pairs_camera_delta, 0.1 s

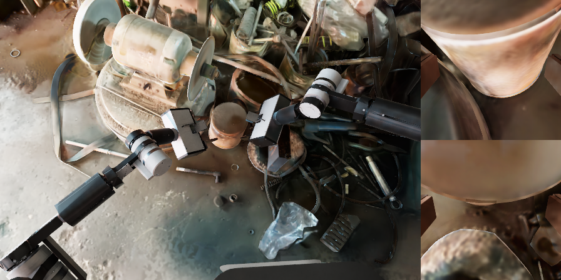R 125 -41 922, -38 12 92, 37 -89 27, 71. L -4 -36 921, 61 -13 78, 38 91 -14, 72. Camera 950, 5 -37 -93

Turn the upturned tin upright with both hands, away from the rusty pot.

R: position x=-1 y=+1 z=+1 rotation rx=+0.0 ry=-0.1 rz=+0.0 grip=-2 | L: position x=+1 y=+0 z=+1 rotation rx=+0.1 ry=+0.1 rz=+0.1 grip=-3
